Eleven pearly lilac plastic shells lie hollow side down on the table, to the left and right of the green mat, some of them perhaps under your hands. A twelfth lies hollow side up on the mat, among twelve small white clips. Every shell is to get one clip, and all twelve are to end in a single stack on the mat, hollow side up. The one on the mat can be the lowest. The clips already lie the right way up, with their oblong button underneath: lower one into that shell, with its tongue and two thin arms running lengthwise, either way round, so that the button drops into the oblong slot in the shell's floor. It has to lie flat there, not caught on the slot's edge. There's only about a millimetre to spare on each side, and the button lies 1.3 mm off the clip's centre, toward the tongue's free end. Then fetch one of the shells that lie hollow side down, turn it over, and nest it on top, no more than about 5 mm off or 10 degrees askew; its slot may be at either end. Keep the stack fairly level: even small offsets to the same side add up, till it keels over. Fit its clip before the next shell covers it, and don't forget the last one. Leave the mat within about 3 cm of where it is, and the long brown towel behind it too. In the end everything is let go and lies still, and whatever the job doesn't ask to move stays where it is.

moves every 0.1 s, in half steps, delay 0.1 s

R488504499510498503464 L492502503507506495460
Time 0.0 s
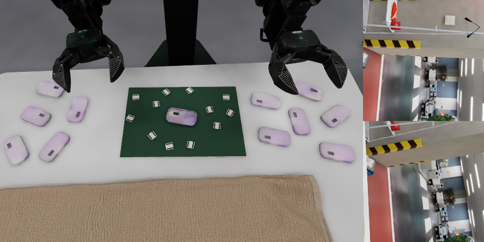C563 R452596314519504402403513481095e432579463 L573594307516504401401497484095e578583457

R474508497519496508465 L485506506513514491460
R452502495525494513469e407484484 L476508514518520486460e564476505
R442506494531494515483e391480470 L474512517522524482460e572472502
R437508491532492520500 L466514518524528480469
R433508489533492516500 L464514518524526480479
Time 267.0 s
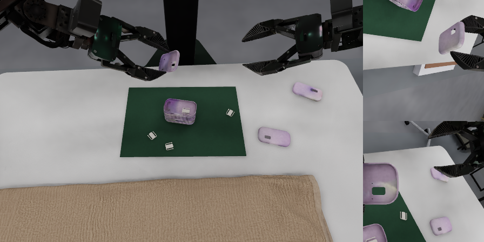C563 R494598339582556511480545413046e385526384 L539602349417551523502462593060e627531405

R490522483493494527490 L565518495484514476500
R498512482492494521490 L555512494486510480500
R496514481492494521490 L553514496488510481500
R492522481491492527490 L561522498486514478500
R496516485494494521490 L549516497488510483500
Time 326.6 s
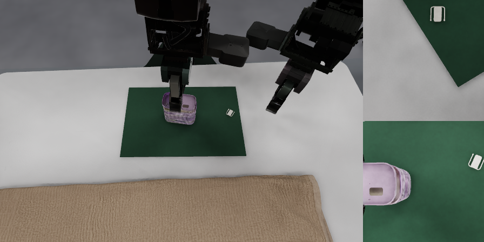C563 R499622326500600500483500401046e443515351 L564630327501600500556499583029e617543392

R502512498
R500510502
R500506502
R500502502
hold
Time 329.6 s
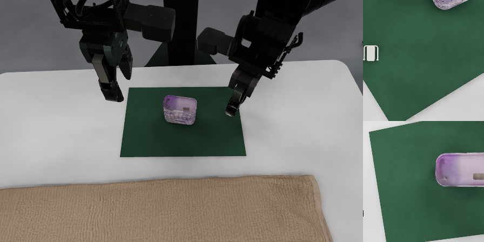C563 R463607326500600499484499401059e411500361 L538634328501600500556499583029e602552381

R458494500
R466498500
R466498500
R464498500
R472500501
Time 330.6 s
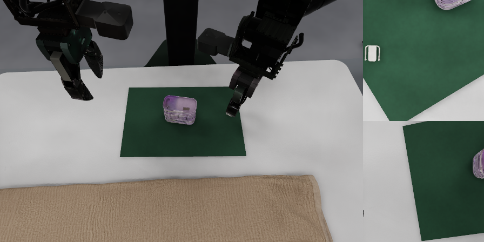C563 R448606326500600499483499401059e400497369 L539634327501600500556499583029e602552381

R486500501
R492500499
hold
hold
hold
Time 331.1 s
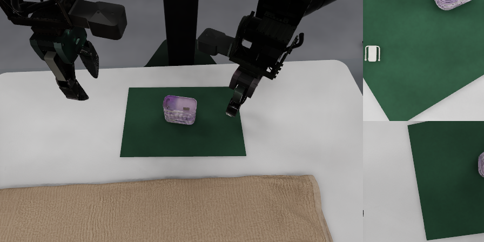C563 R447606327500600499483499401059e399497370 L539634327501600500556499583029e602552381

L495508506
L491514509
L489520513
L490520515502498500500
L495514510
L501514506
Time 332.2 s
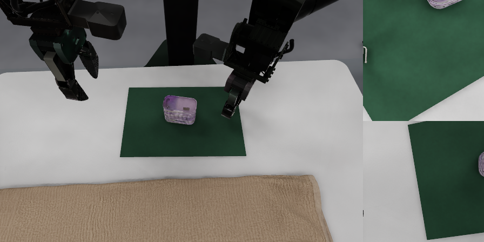C563 R447606326500600499483499401059e399497370 L536639328500600500555500584029e601554381

L501508506
L501506506500500498485
L501504506500500498485
L499502506502500500488
L500502504500500500495
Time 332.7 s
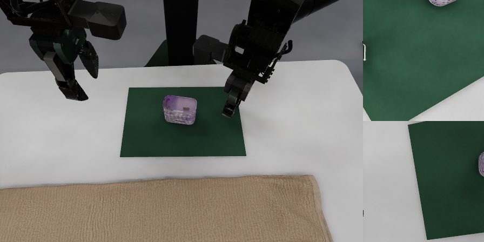C563 R447606326500600499483499401059e399497370 L536639329500600500555500584019e600555382

L500502502500500500495
L500502502500500500495
L502500502500500500505
L502500502
L500502500
L500502500
hold
L500490500500510500500
L500480500500518500500
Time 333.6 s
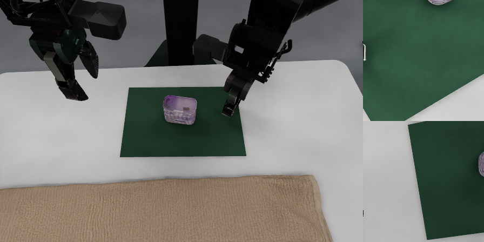C563 R447606326500600499483499401059e399497370 L536639330500600500557500582019e601554381

L498462496500528500500
L495450489498534500500
L487442487498536500500
L483442486498538500500
L474444483498538500500
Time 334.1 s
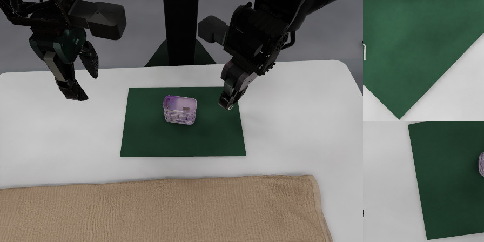C563 R447606326500600499483499401059e399497370 L534629330500600501579499561019e602549378

L468448482498536500500
L460454482496536500500
L456460481496536500500
L450468483498538500500
L450472479498538500500
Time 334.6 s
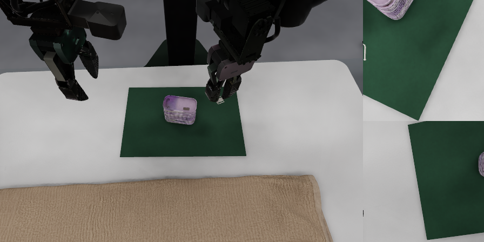C563 R447606326500600499483499401059e399497370 L523620327500600500595500532019e596543371

L450478479498536500500e450470458
L448484478498536500500e446468460
L470488483498522500500
L473494485498518500500
L469498487498522500500
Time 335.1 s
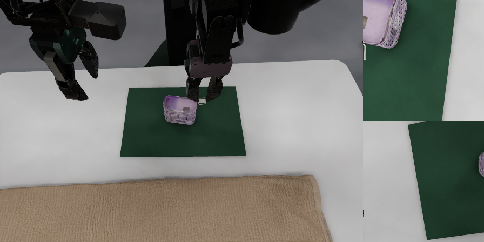C563 R447606326500600499483499401059e399497370 L513617325500600500600500507019e586539364

L463496488498522500500
L481494488498512500500
L485498488498510500500
L485502488498512500500
L483502490498512500500
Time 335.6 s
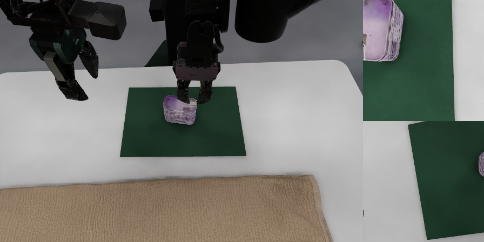C563 R447606326500600499483499401059e399497370 L507618323500600500600500492019e579538361

L487500491498510500500
L487500491498510500500
L487500491498510500500
L487500491498510500500
L493498493
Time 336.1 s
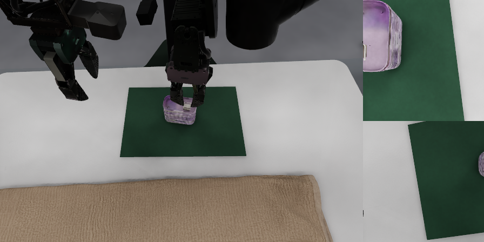C563 R447606326500600499483499401059e399497370 L504619323500600500599500483019e574538359

L497496494
L501496494
L501496494
L499496494
L499494494
L498496496
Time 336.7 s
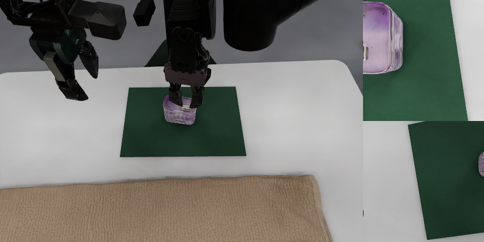C563 R447606326500600499483499401059e399497370 L503619322500600500598500482019e573537359

hold
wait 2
L500502504498498500500
L499506510
L499508512498498500500
L501514506
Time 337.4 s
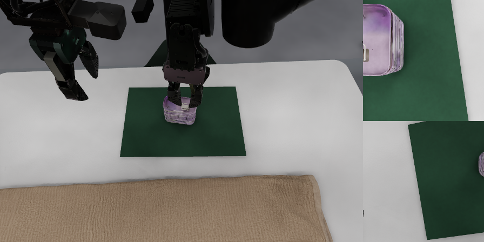C563 R447606326500600499483499401059e399497370 L503620323500600498599500483019e574538359

L504516504
L504516502
L504510502
L504506502
L502504504
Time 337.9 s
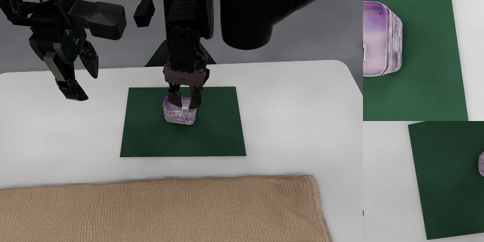C563 R447606326500600499483499401059e399497370 L503622323500600497599500483019e574539360

L502504504
L502504504
L502504504
L502504502
hold
hold
hold
hold
L502500498
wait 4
L500498500500500500514
hold
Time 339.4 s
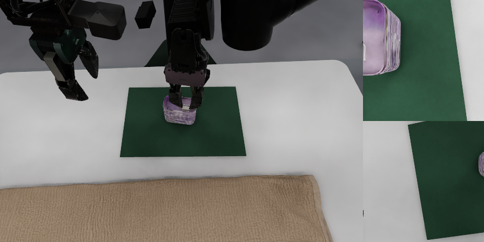C563 R447606326500600499483499401059e399497370 L503622323500600498599500484021e574539360

hold
L500500500500500500494
L500500500500500500491
L500500500500500500492
hold
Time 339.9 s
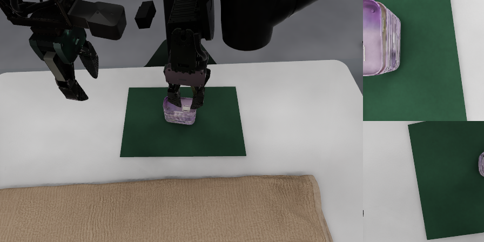C563 R447606326500600499483499401059e399497370 L503622323500600498599500484023e574539360

hold
hold
hold
L498492500
L498484500
L496470498
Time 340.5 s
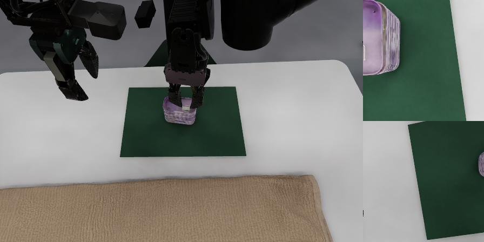C563 R447606326500600499483499401059e399497370 L503620323500600498599499483022e574538359

L495462493500498500500
L485464486502498500540
L478468482502500500540
L485480486500500500531
L495490493500500502514
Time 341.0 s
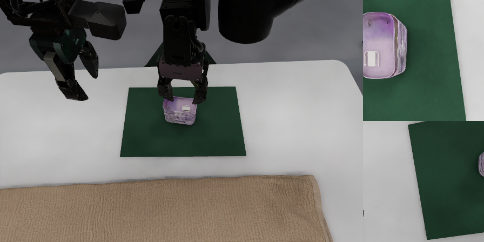C563 R447606326500600499483499401059e399497370 L501614321501600500599499484058e572536358

hold
hold
hold
hold
L518486498
L540472498
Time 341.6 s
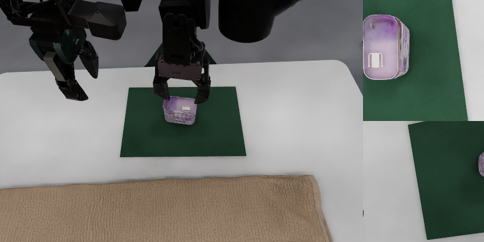C563 R447606326500600499483499401059e399497370 L502613321500600500599500484062e574534359

L561464496
L564466499
L564470499
L566476499
L568480499
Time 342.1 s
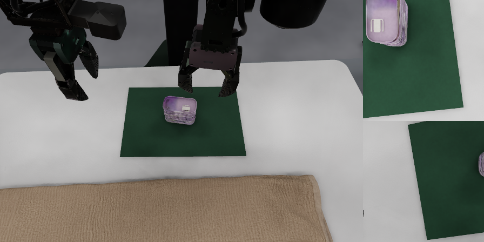C563 R447606326500600499483499401059e399497370 L518606321500600500599500484062e585531361

L564482499
L540488498e527478509
L532494499e521482508
L534500500
L534502500
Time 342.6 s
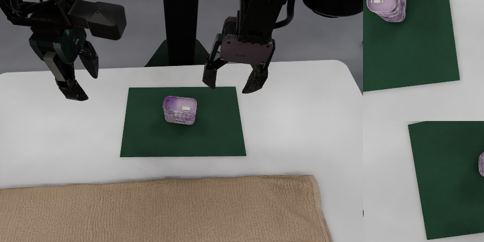C563 R447606326500600499483499401059e399497370 L529603321499600500599501484062e594528364

L528502501
L524502501
L518502500
L516502500
L516500500
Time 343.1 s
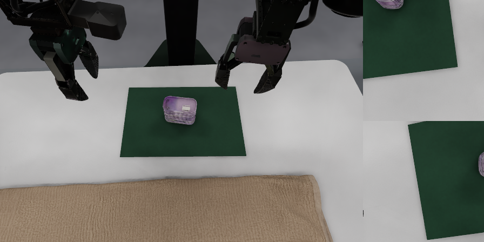C563 R447606326500600499483499401059e399497370 L534604321500600500599500484062e597527366

L516500500
L514500499
L508500499
hold
hold
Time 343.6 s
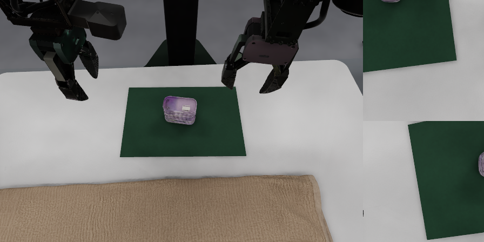C563 R447606326500600499483499401059e400497369 L537604321500600500599500484062e599527367

hold
R524498501
R546496501500498500500
R568500499
R574506500502496500500
R566508501
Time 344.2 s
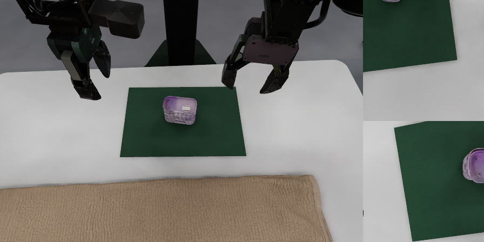C563 R458606327500600499485499401059e406498364 L537604321500600500599500484062e599527367

R564512501
R566516501500498500500
R564516503
R562520503500496500500
R562524503
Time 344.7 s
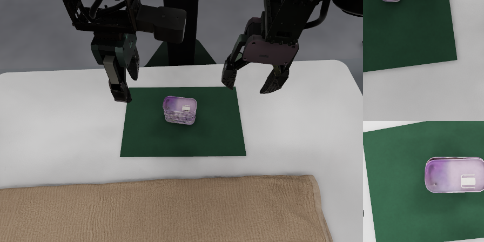C563 R473609326500600499486499401059e419501357 L537604321500600500599500484062e599527367

R558524504
R534514502502498500500
R528514503
R528516499
R528516503
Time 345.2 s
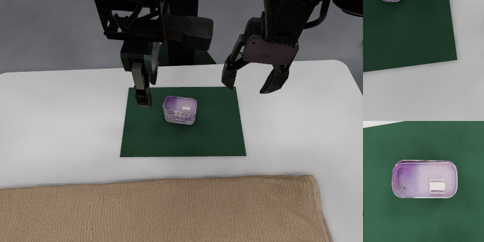C563 R483614327500600500488500401059e427505354 L537604321500600500599500484062e599527367

R522512502500498498500
R520510502
R516510502
R516508500
R516508502
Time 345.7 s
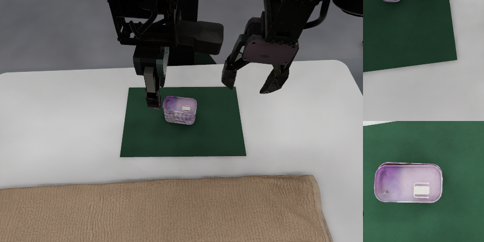C563 R487616327500600500489500401059e431507353 L537604321500600500599500484062e599527367

R518508502
R514506503
R508502503
hold
hold
